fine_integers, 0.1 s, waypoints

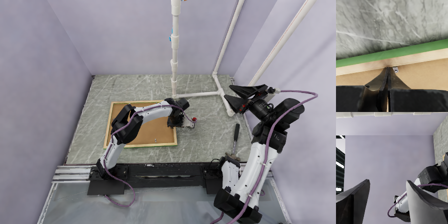R 230 -256 422, 86 50 -1, -1 0 -100, 52. L 272 -47 27, -2 -23 -97, -98 21 -3, 0. Camera -123 6 855, 52 -3 -86, -2 -100 2
23039,-25601,42163,-14198,8232,-8052,5242,27203,-4723,2745,18629,-23120,2589,0

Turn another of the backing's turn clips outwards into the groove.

23019,-25599,42164,-14163,8196,-8103,5250,28346,-1907,6254,18264,-22815,2460,0
